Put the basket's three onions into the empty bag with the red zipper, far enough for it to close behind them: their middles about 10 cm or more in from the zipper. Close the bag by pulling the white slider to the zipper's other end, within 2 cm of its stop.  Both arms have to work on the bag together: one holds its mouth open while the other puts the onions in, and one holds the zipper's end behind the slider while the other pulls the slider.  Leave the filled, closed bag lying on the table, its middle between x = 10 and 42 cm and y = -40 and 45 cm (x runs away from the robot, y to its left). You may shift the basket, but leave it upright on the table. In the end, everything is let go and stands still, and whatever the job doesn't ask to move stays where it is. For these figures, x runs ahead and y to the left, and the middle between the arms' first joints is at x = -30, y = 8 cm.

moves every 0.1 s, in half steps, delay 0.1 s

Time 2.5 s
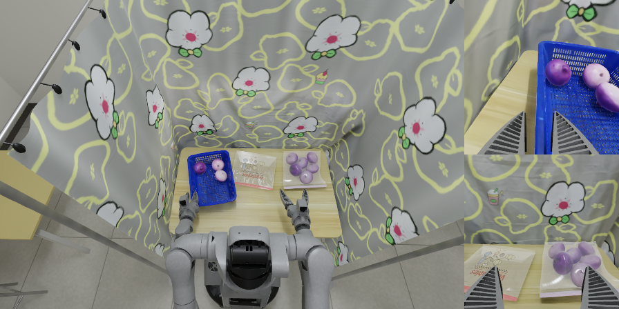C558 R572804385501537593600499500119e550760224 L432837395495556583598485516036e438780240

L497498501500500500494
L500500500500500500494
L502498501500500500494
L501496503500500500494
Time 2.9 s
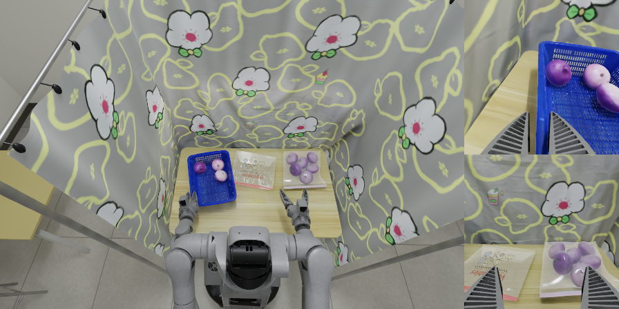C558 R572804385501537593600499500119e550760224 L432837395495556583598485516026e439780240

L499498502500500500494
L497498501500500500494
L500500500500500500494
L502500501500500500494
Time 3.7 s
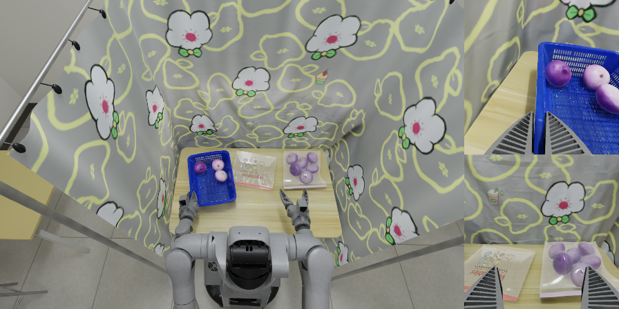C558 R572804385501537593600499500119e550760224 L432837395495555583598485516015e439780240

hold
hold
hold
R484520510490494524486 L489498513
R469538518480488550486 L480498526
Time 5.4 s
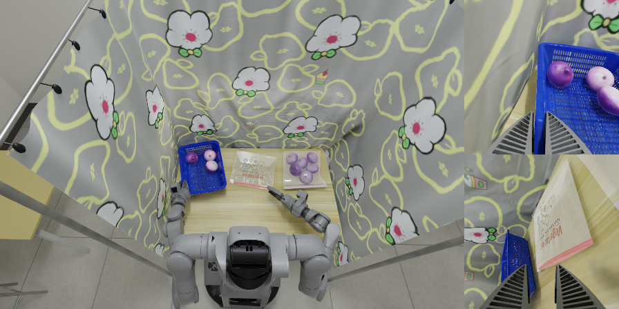C558 R543835400436534569530594482037e567801275 L417836412492555583597486519022e433793259

R448564523471532535492 L502500501500500500517
R460546518480524528500
R478522509490512515500
R492508503496504507500e499498493
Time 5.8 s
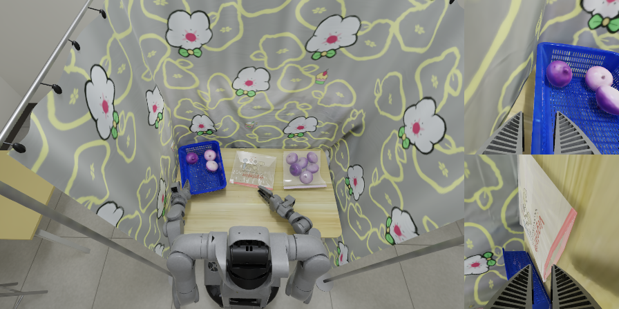C558 R532846405442532575504593463026e553800272 L418836412492555583597485519044e434793259

Re508500493
R503504499
hold
hold
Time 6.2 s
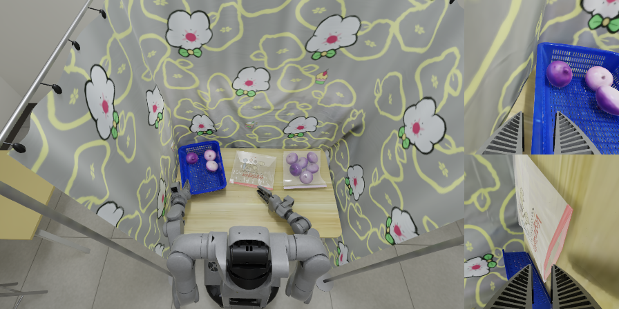C558 R531847405442532575502592462026e553800272 L418836412492555583597485519044e434793259

R489516517
R479532534
R476524539
R477508538
R478502536
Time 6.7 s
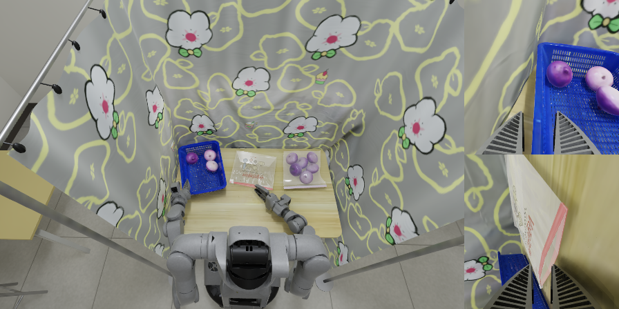C558 R527851410442532575501592461026e552801276 L418836412492555583597485519044e434793259

R478502536e501504516
R486498524501502498486e506502505 L498472499502500501500
R501496512501502498486 L494442499506500501500
R503496504500500500481 L499432506507500499500
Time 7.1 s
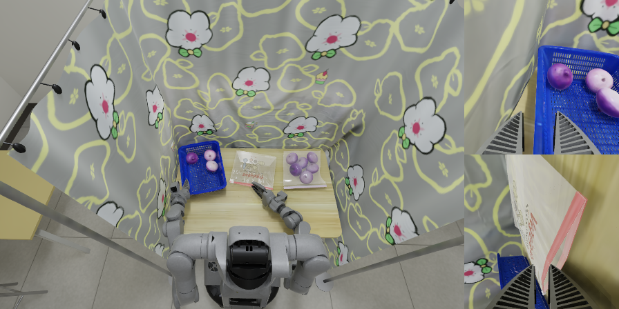C558 R524852415443532576501592462015e552801278 L417832412491554584597486519044e433793260

R500496500500500500489 L506438510506500501500
L522458542501508521516
L536480571497516538516
R499472502486502506500 L539498588495520547522
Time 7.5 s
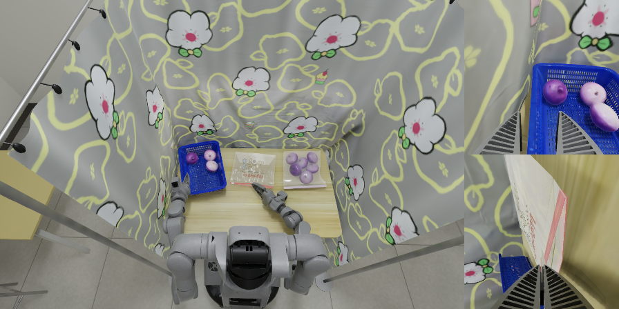C558 R524851415443532576501593462001e551801278 L420822418489551585599495516055e430795266

R497442505472504515499 L534512593494518548515
R507422513471500513499e507504517 L533524595494516548518
R515422514473494509499e545512527 L530530593495516547512
R523434512478490505499 L520526577496512536512
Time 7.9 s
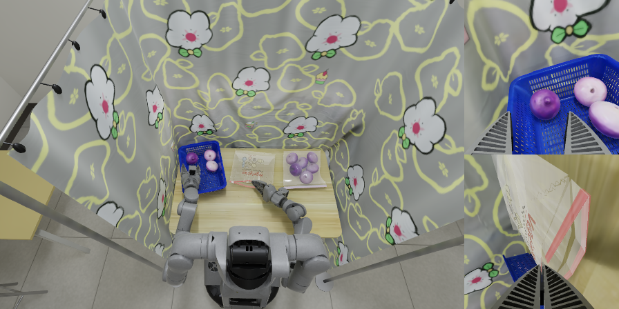C558 R524840415439540569492583445001e551801281 L429826436483550585596528502080e418796287

R524440514481490502499 L510516561497508528507
R518462513491494500499e578508519 L502506532499504515500
R513492506e542502505 L495500511
R504498502 L495500502
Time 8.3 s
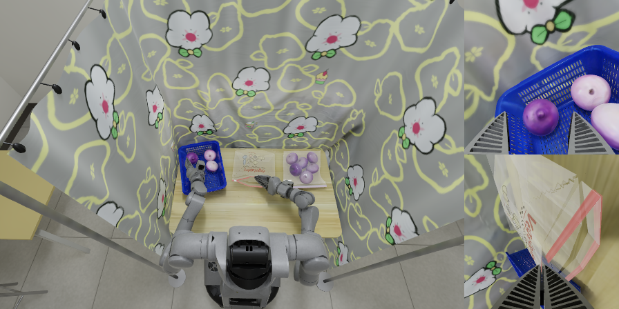C558 R527831417435546561494577436001e563803286 L432830445480549585590543496088e415795301

L496502500
R499496502 L497504501
R499496502 L497504501
hold
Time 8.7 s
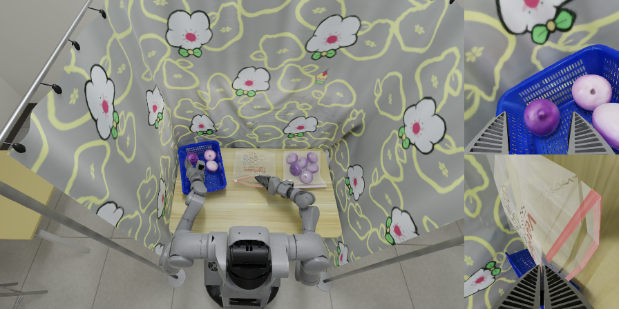C558 R527831417435546561494577436001e564803286 L432830445480549585590543496088e415795301

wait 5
L495518515493500496500
L488536532487500496500
L487550545484500496500
L484554550487500496500
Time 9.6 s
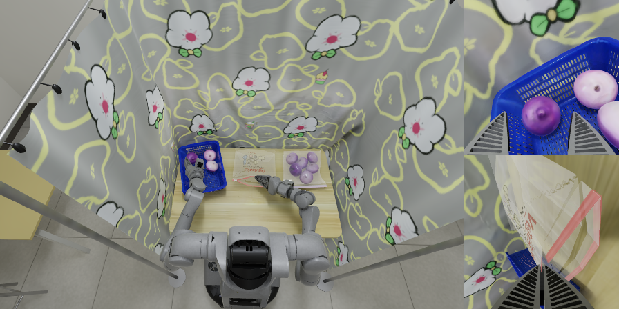C558 R527831417435546561494577436001e565803286 L430835450480554582591542494088e415794306

L485550548493502496500
L488542546
L491536536
L495530529
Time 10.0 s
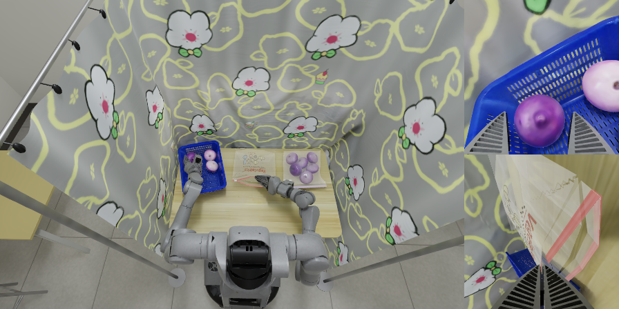C558 R527831417435546561494577436001e565803286 L426845459481558579591540492088e414792315

L498516517500500500470
L502504505500500500470
L504498502500500500484
L504500502500500500484
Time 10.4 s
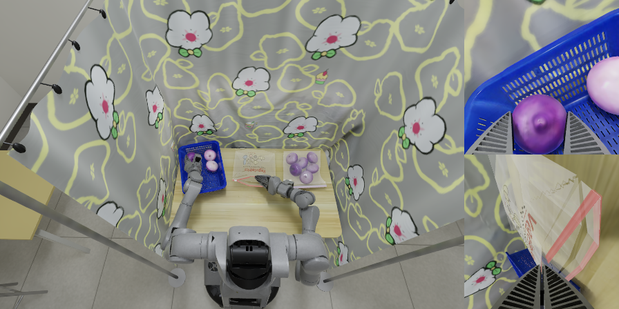C558 R527831417435546561494577436001e565803286 L425848461481558579591540492075e415792317

L503500499500500500484
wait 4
L517478488504504496490
L532456480507506490490
L553438466510510485490
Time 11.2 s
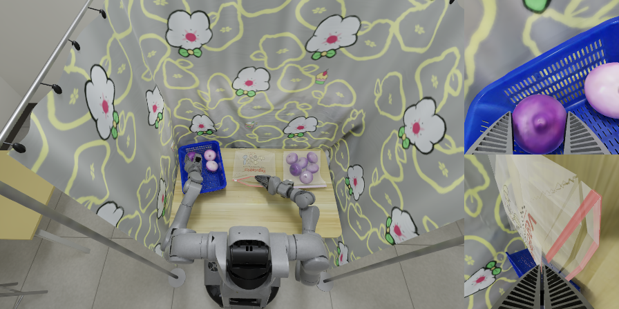C558 R527831417435546561494577436001e565803286 L427844461483556581592539492075e414792314

L566424457511512483490
L571424452512514481490
L571426452512514481490
L579440445512514481490
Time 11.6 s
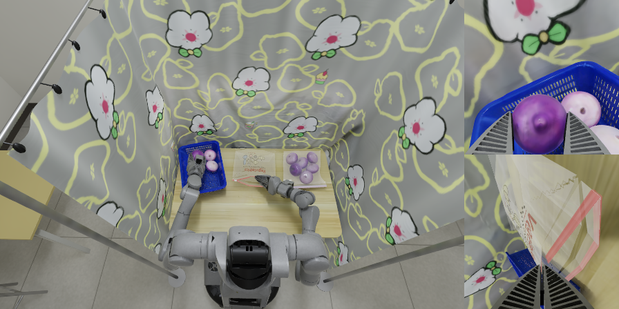C558 R527831417435546561494577436001e565803286 L439828453495550586595529488075e413793304

L587450441511516483490
L597472430507518486490
L603484424506518487490
L609498416504518487490
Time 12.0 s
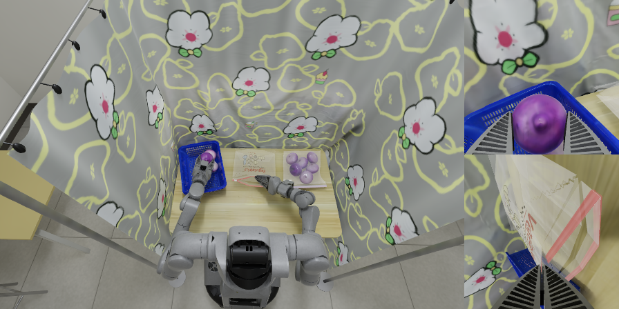C558 R527831417435546561494577436001e565803286 L459818439512543589596519478075e413793289

L607502415505518489490
L603504415504518491490
L600502416504518491490
L599502417505518489490
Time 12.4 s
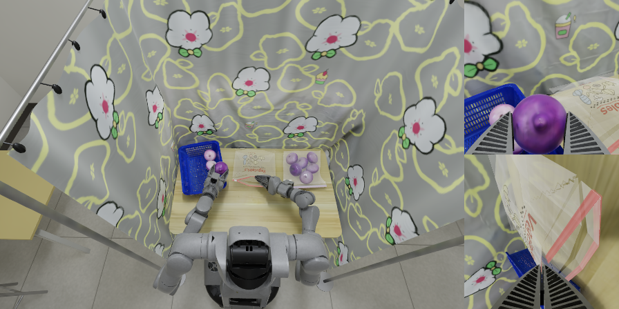C558 R527831417435546561494577436001e565803286 L481819422526539588593513466075e413791276

L600504420505518489490
L597516430505518489490
L593526439505518489490
L591552456508512488490
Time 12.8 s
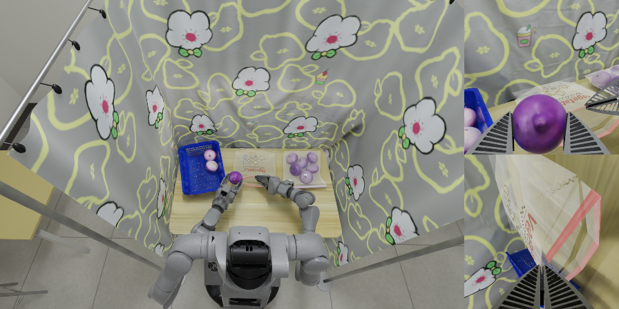C558 R527831417435546561494577436001e565803286 L499820409539533586590508457074e413788270

L594568468512506488490
L583578490513504487490
L577578507514504485490
L560562532512500488490
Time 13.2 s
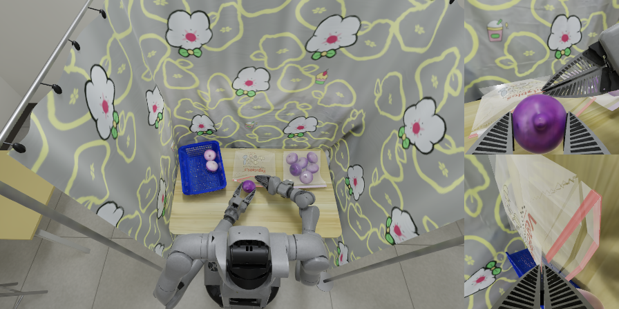C558 R527831417435546561494577436001e565803286 L518835403546523586588504452074e419792271

L549542549511496492490
L540520569510494494490
L532508579508494493490
L528500583505492489490
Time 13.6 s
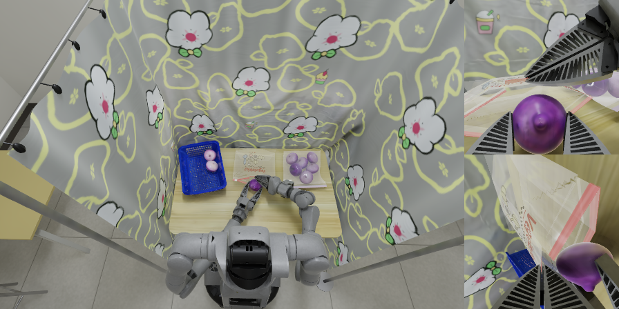C558 R527831417435546561494577436001e565803286 L528844412545515588589502454074e431800282

L529500581502492487490
L530500580498490486490
L528500579498490486490
L528498574500492487490
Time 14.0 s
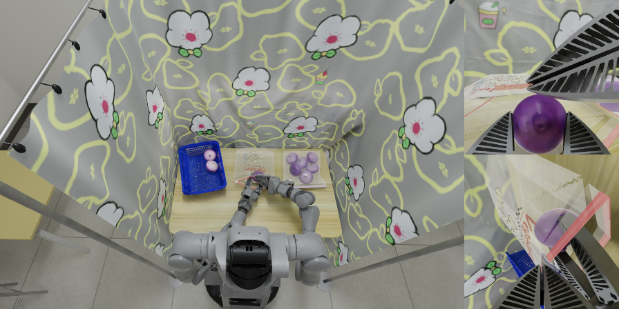C558 R527831417435546561494577436001e565803286 L533846427541512590591495459074e442803294

L525498571500494487490
L521496566499494488490
L522496560501496489490
L515494537501498494519
